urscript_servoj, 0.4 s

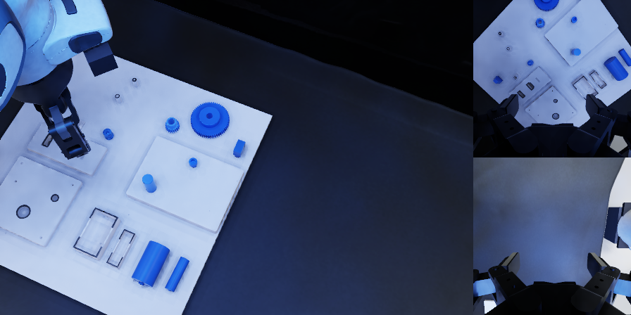R joints 0 -41 0 -154 0 111 44, 322 -254 298, -3 0 -100, -100 0 3, 85. L joints 10 -16 -6 -151 -2 136 7, 414 282 197, 2 0 -100, -72 -70 -1, 85. Camera 196 -13 787, 37 13 -92, 33 -94 0
servoj([-0.0012, -0.7083, -0.0062, -2.6846, -0.0035, 1.9439, 0.7757]) # right
rq_move(0) # right
servoj([0.1774, -0.2735, -0.0997, -2.6324, -0.0413, 2.3778, 0.1220]) # left
rq_move(0) # left

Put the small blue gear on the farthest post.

servoj([0.2170, -0.0521, -0.1252, -2.5407, -0.0172, 2.4921, -0.1352]) # left
